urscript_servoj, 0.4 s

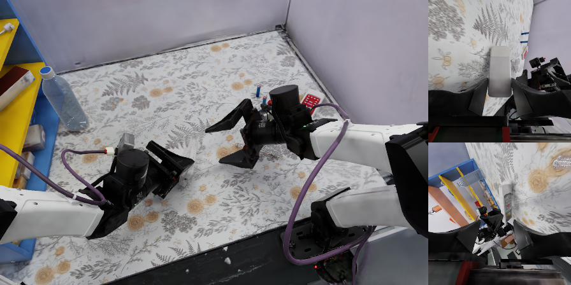R joints 9 68 21 9 -38 82, 253 -131 108, 52 70 -49, -51 -21 -83, 83. L joints -53 95 31 35 -7 -75, 244 -35 59, 63 -61 -48, 9 -55 83, 55. Camera -137 3 702, 55 -17 -82, -31 -95 0
servoj([0.1492, 1.1858, 0.3725, 0.1552, -0.6615, 1.4228]) # right
rq_move(1) # right
servoj([-0.9267, 1.6648, 0.5448, 0.6159, -0.1222, -1.3060]) # left
rq_move(89) # left

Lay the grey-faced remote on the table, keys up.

servoj([0.1016, 1.1753, 0.2867, 0.5036, -0.6270, 1.5316]) # right
servoj([-0.8531, 1.7027, 0.5133, 0.8476, 0.0185, -1.6165]) # left
rq_move(135) # left
